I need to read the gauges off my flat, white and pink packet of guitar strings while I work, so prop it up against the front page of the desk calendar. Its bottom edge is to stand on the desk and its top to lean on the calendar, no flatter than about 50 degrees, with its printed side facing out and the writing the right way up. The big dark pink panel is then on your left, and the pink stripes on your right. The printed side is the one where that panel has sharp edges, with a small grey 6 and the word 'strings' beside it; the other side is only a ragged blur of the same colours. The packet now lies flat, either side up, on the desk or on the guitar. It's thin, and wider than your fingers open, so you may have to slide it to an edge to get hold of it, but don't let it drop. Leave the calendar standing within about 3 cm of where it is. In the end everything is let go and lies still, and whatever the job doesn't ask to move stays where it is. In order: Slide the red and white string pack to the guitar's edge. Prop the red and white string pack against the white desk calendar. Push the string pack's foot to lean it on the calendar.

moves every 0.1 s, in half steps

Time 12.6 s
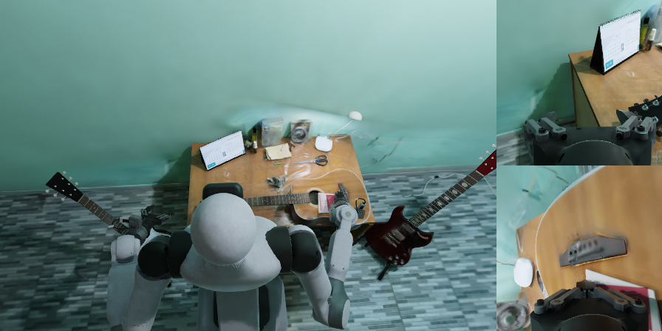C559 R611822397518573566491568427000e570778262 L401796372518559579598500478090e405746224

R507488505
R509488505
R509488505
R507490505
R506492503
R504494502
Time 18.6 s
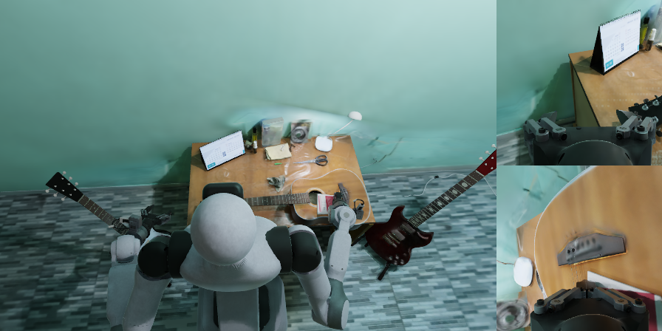C559 R610823397519572567491569428000e569778261 L401796372518559579598500478090e405746224

R486500461
R488500459e495474454
R490500463e502472458
R493500475
R494500481
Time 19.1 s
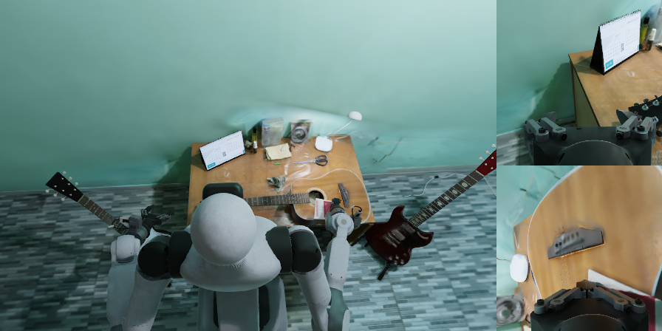C559 R606823390519572566491569428000e567773253 L401796372518559579598500478090e405746224

R494500481
R494500481e507478475
R498500484e514476476
R501500490
R499500490
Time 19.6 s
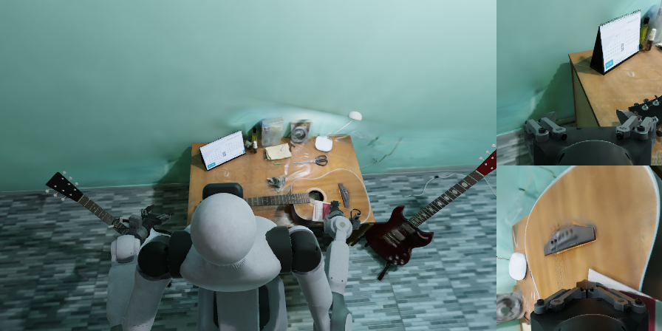C559 R605823387519572566491569428000e567770249 L401796372518559579598500478090e405746224

R499500488
R497500486e508482483
R499500488e512480483
R501500492
R502500496
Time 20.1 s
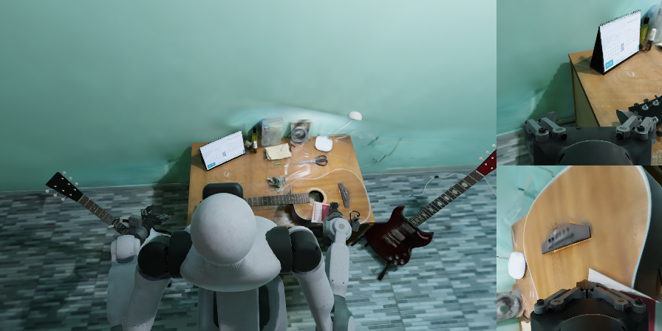C559 R604823385519572566491569428000e568767246 L401796372518559579598500478090e405746224

R504500498
R504500498
R504500498
R504500498
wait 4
R504490502
R505482506
R497450488516502496531
R489416473533504492531
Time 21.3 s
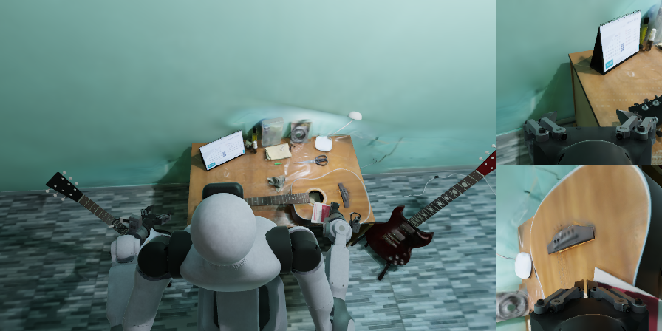C559 R603818383521568571491573432014e565765242 L401796372518559579598500478090e405746224

R476442448535506492525e426428405
R470470443533506492507e435416414
R471496453522502496500
R471498453522504496500
R468492449530504495500e461438458
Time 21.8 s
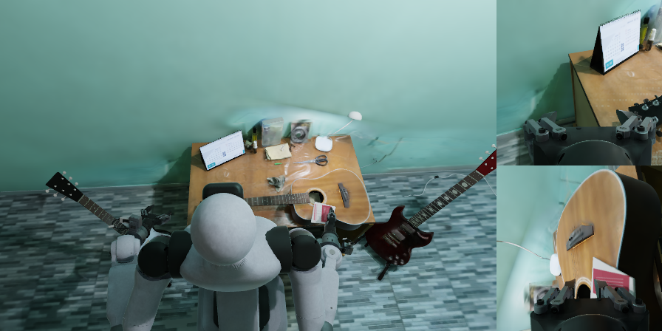C559 R597811370528545585494589455030e549750226 L401796372518559579598500478090e405746224

R471504453522504498500e494440466
R473506451520502496500
R466496449530504495500
R473508453522504498500e493472487
R476514462522504498500e518488496
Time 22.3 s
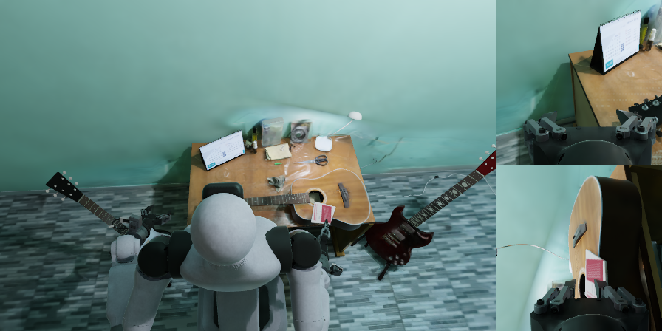C559 R591813358532528590495596472030e544740220 L401796372518559579598500478090e405746224

R477510468525502493500
R479520468522504496500
R493522487518504498500e524526514
R498522500516502498500e548530519
R497520508512500497500
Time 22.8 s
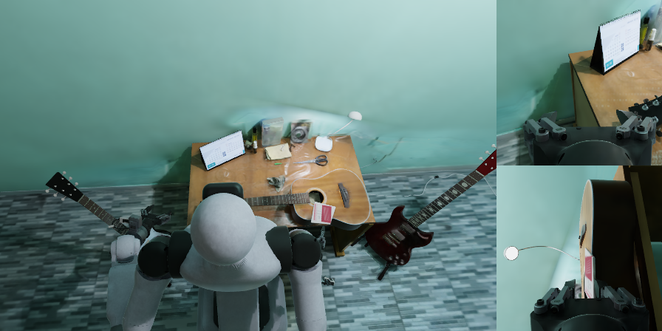C559 R588817352535510593499599489030e548744222 L401796372518559579598500478090e405746224

R497516506510500499500
R499508508510500499500e538520518
R501506506510502499500e550514517
R497506508508500497500
R497506508508500499500
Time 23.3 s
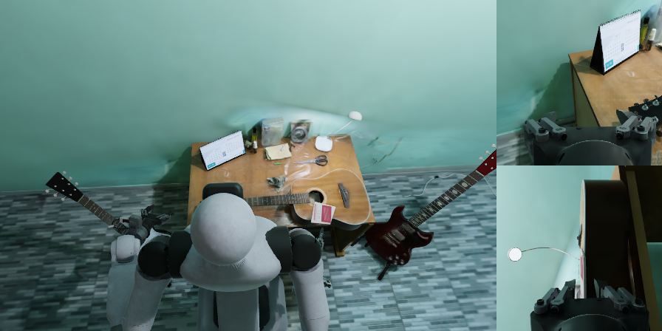C559 R587822352537504593500600496030e555749226 L401796372518559579598500478090e405746224

R501502508508500497500e534516518
R499500508508500499500e546510517
R495498509
R497494508
R501490508
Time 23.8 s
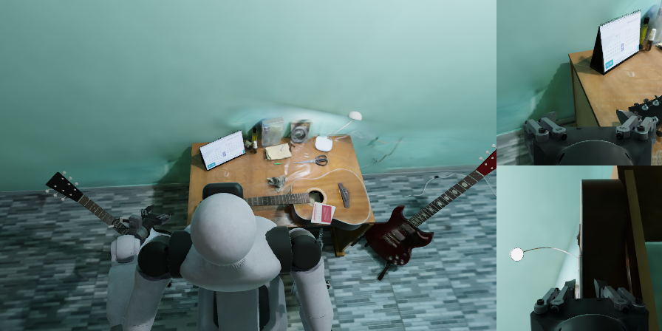C559 R587824352537502593500600498030e560750228 L401796372518559579598500478090e405746224

R503490508
R503490508
R503492506
R500494504
R500496502
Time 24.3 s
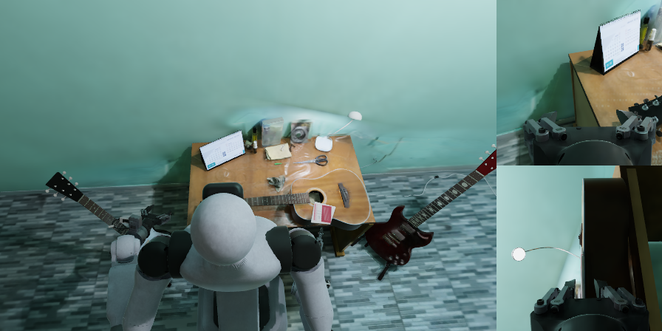C559 R587823353537501593500600499030e560751229 L401796372518559579598500478090e405746224

hold
hold
hold
R504498518
R505498532
R506496536
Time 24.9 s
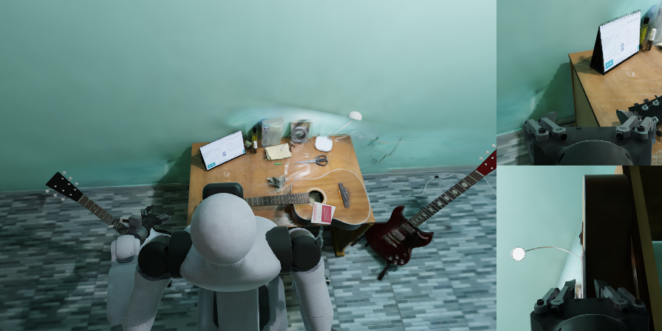C559 R587822356536501593500600499030e561752230 L401796372518559579598500478090e405746224

R505498526500502500500e530508517
R504500520e536506516
R496500517
R497502512
R499502510
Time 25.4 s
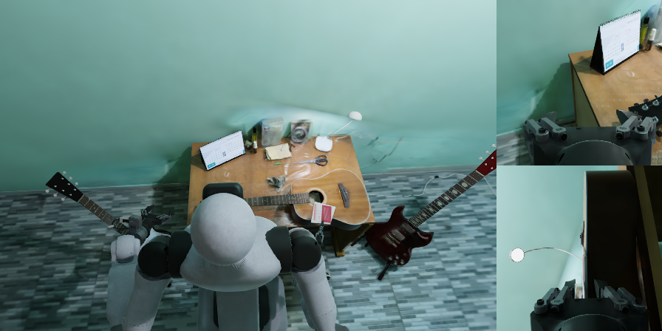C559 R589822361537500593500600500030e566754233 L401796372518559579598500478090e405746224

R501502512
R501502512e521502512
R503500512e523502512
R497500506
R496502502500500500470
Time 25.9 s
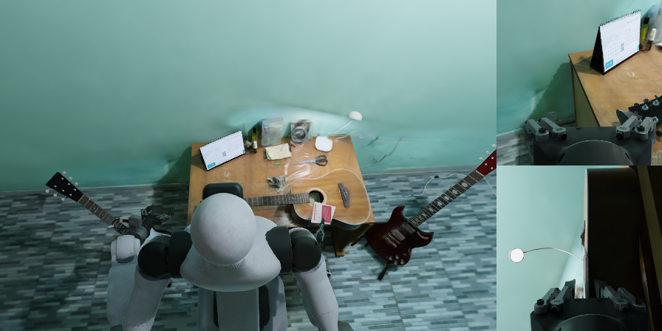C559 R590822363537500593501600500030e569755235 L401796372518559579598500478090e405746224

R496504500498500500470
R498504498498500500480
R496502498500500500495
R496502498500500500495
R498504498498500500495
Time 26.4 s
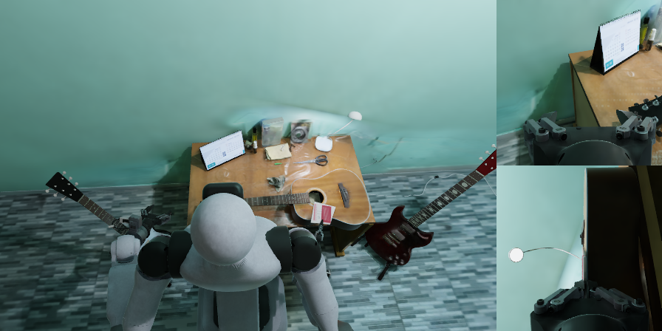C559 R589822363538500593501600499005e569754235 L401796372518559579598500478090e405746224

hold
hold
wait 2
R498470498499496494495
R498440496499490486495
R503420506499484476495
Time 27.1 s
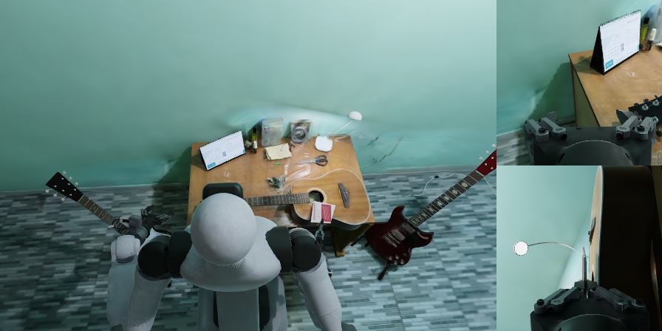C559 R588815363533499594507600498005e573749233 L401796372518559579598500478090e405746224

R504418516499480470495
R491430529497478468495
R478442537497476468495
R475460533499482476495e527482509
R482478524498490484495e508496503
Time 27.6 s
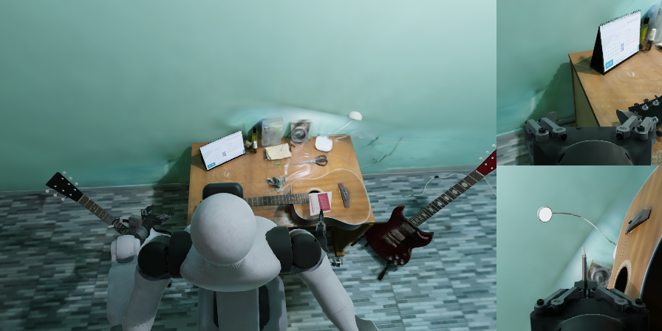C559 R584802370515496599532595499005e584740234 L401796372518559579598500478090e405746224

R488490517499494490495
R490488515501494492495
R493492513499496494495
R493492513500496496495
R493492511502496496495
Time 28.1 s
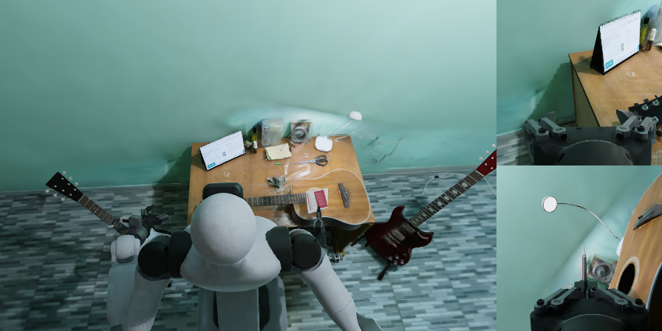C559 R581800373510496599537593500005e586740235 L401796372518559579598500478090e405746224

R493494511501496494495e492506497
R495494511499498494495e490506497
R499494508
R501492506
R502496502
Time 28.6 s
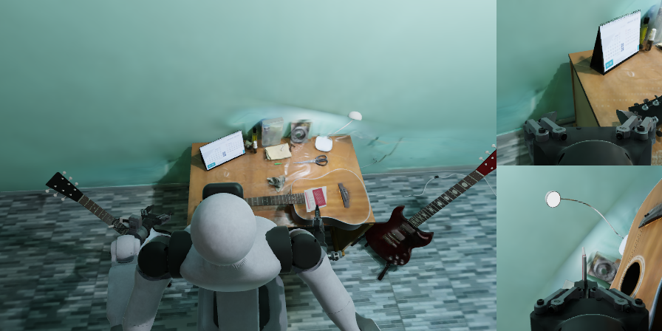C559 R580799374509496600540592500005e585740236 L401796372518559579598500478090e405746224

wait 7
R478494520499490488495
R456488541497482476495
R458484539500484480495
R456486537498484482495e512510515
R448488544497482476495e514512519
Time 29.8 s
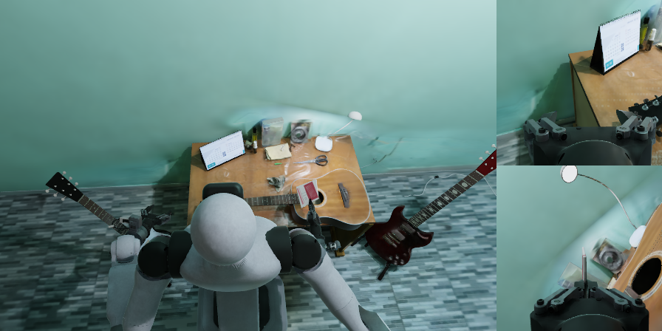C559 R571797383495498600555583504005e591741240 L401796372518559579598500478090e405746224

R464480538500486482495
R460482538500484480495
R448486544497480474495
R458484537500484482495e516510522
R453488535498484482495e512512523
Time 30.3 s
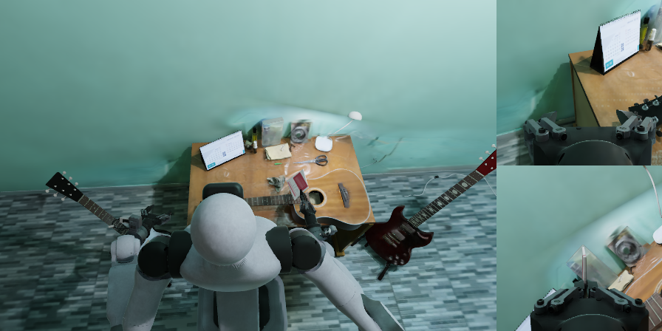C559 R561794392482502598569572511005e597742247 L401796372518559579598500478090e405746224

R452492543497482476495
R460486536500484482495
R457494533500482480495
R444500538497476474495
R459492531500484482495
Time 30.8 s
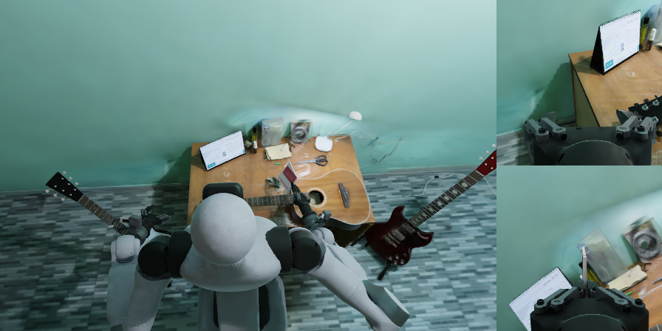C559 R550792402468508594579557522005e604743258 L401796372518559579598500478090e405746224

R459496529500482482495
R447506534497476476495
R444500544501472470495e529510567
R444506540499472470495e525512566
R448510540499474472495
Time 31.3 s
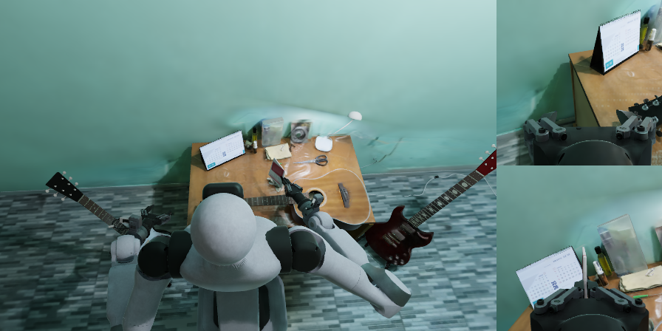C559 R538793410453518586584540537005e610744270 L401796372518559579598500478090e405746224

R450508538501472472495
R451514533499472472495
R455512533501472472495
R455514531501472472495
R459516531499472470495
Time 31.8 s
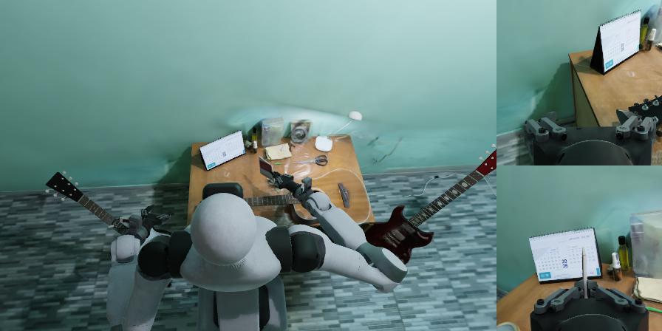C559 R525796419438533571578517560005e614747290 L401796372518559579598500478090e405746224

R459516529499472472495
R461514528501472472495
R463518526501472472495
R463516526501470474495
R465516528499472474495
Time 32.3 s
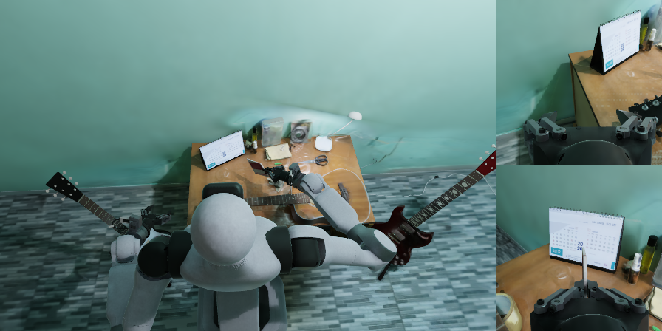C559 R515800425432550554562499578005e612751308 L401796372518559579598500478090e405746224

R467516528499472474495
R465516526499472474495
R465518528499472472495
R463516526501472472495
R465516528501472472495
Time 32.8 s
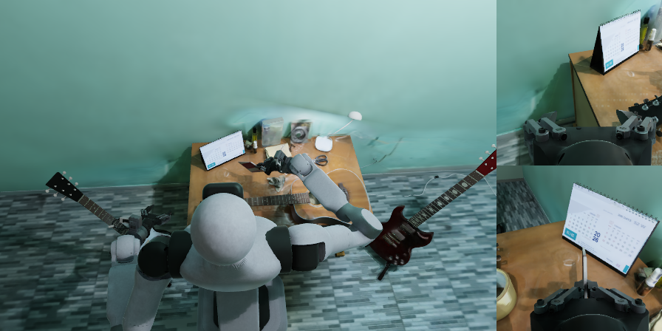C559 R506804430434565539541487590005e606753327 L401796372518559579598500478090e405746224

R467518526499472472495
R467518528499472472495
R467518528499472472495
R467518526499472472495
R467518528499472472495
